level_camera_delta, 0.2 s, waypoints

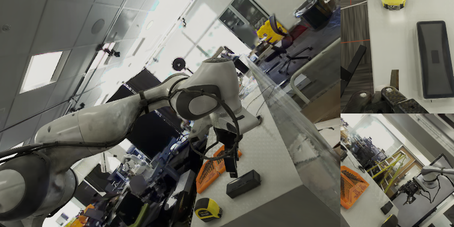R -42 308 601, -52 80 31, 51 0 86, 72. Camera 408, -8 7 99, 66 75 0

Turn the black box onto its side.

R521494507504496508501
